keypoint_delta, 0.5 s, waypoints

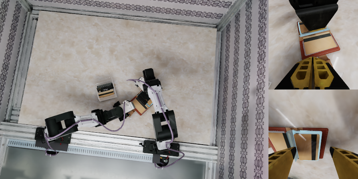R 82 1428 229, -2 100 -1, 70 3 71, 83. L -29 1439 158, 67 65 37, 48 1 -88, 0. Camera 1451, 0 98 18, 100 0 0

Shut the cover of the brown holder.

R499510496505500503499500497 L499497501498502498498502498
